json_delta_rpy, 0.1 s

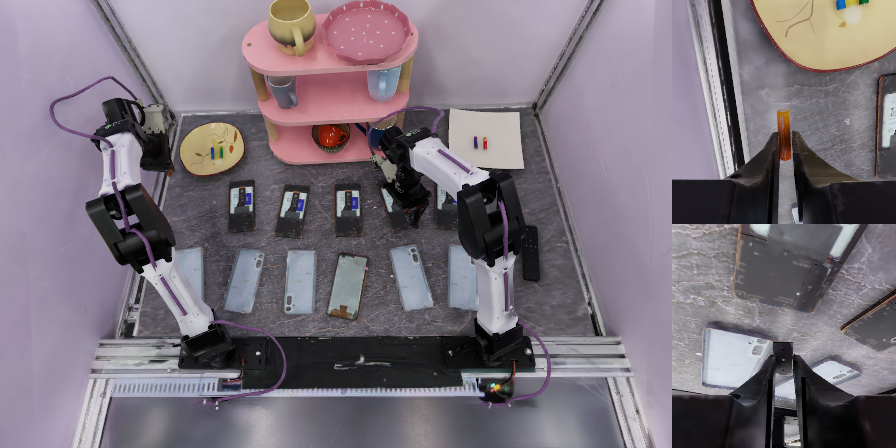R 323 -153 65, -5 -2 -100, 49 -87 0, 13. L 458 478 124, 50 0 -86, 0 -100 1, 9. Camera -166 -2 989, 46 4 -89, 0 -100 -4

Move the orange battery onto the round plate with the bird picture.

{"right": {"position": {"x": 3.3, "y": -13.2, "z": -2.1}, "rotation": {"roll": 0.1, "pitch": 0.1, "yaw": -2.7}, "grip": 0.00}, "left": {"position": {"x": 12.3, "y": -3.3, "z": -4.4}, "rotation": {"roll": 0.0, "pitch": -0.3, "yaw": 0.6}, "grip": 0.00}}
